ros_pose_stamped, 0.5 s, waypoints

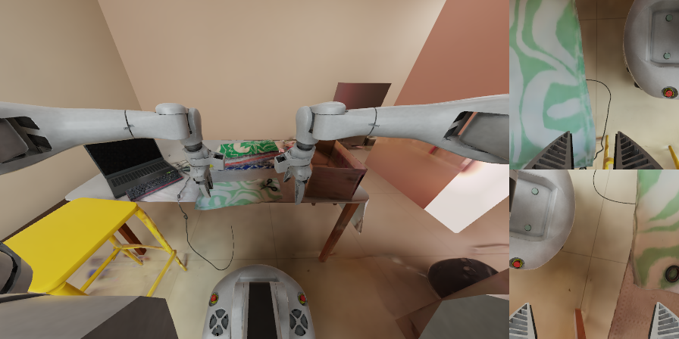R 369 -141 160, 16 0 -99, 96 23 16, 119. L 376 230 150, 16 0 -99, -99 -2 -16, 42. Base. Camera -113 27 593, 83 0 -55, 0 -100 1
right_pose: {position: {x: 0.3687, y: -0.1411, z: 0.1604}, orientation: {x: 0.618, y: 0.782, z: 0.050, w: 0.063}}
right_gripper: {position: 0.1192}
left_pose: {position: {x: 0.3765, y: 0.2304, z: 0.1503}, orientation: {x: -0.711, y: 0.699, z: -0.058, w: 0.054}}
left_gripper: {position: 0.0425}
base: {forward: 0.0000, left: 0.0000, turn_left: 0.000}

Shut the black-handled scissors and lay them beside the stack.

right_pose: {position: {x: 0.3686, y: -0.1411, z: 0.1605}, orientation: {x: 0.618, y: 0.782, z: 0.050, w: 0.063}}
left_pose: {position: {x: 0.3764, y: 0.2304, z: 0.1503}, orientation: {x: -0.711, y: 0.699, z: -0.057, w: 0.054}}
base: {forward: 0.0234, left: 0.0073, turn_left: 0.001}
